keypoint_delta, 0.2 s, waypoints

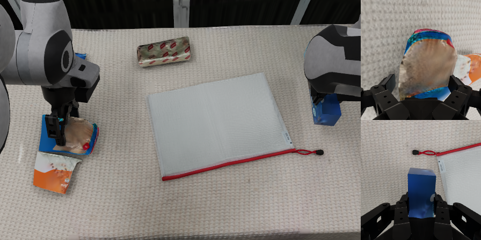R 327 694 369, -1 100 -1, -100 -1 2, 34. L -273 795 334, -5 91 -42, -12 -42 -90, 85. Camera 824, 0 91 41, 100 0 0

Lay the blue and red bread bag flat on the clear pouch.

R500500499467500503533500501 L500498500502507515498493485
